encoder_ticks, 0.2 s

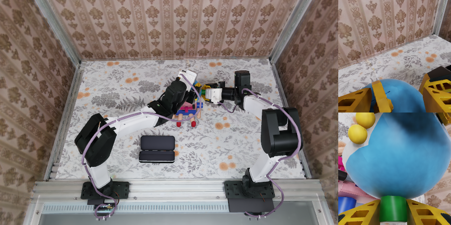R joints 4 100 58 3 -56 -83, 407 -134 154, 36 86 -37, 71 0 70, 24. L joints -50 103 72 16 -20 -3, 400 -69 237, 84 -47 -27, -49 -87 -2, 51. Camera -154 6 958, 49 2 -87, 0 -100 -3
2095,3189,2709,2079,1415,1098,24,1483,3221,2865,2225,1823,2015,51

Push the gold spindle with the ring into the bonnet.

2095,3189,2709,2079,1415,1098,0,1441,3266,2937,2184,1597,1930,40
